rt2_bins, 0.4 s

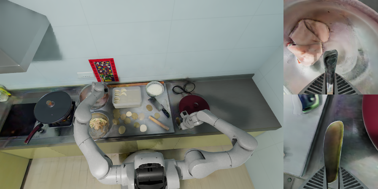R 386 -330 60, 20 6 -98, 28 -96 0, 21. L 707 446 148, 31 35 -88, -92 -12 -37, 12. Camera -85 24 1330, 55 -2 -83, -6 -100 -2

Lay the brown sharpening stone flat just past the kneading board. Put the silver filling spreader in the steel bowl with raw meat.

0 128 127 128 128 128 128 255 129 128 128 128 128 128 255
